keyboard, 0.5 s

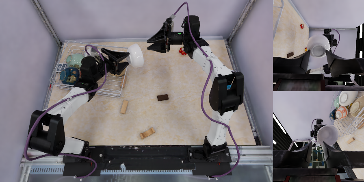R 42 629 591, -99 7 13, 7 100 0, 40. L -72 679 547, 64 10 76, 8 -99 5, 60. Camera 957, -3 88 48, 100 3 0

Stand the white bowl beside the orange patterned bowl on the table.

R> a43 f4 s5 e1 x1 L> r1 x40
